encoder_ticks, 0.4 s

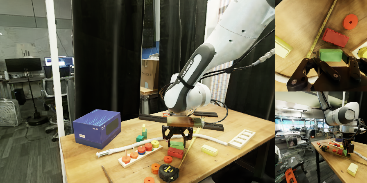R joints 4 12 -15 -137 7 150 31, 496 -98 17, 0 0 -100, 74 67 1, 63. Camera 129 478 448, 72 -66 -24, -68 -73 -3
2093,2184,1882,486,2131,3756,2403,63

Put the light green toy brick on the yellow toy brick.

2095,2028,1850,436,2017,3673,2614,23
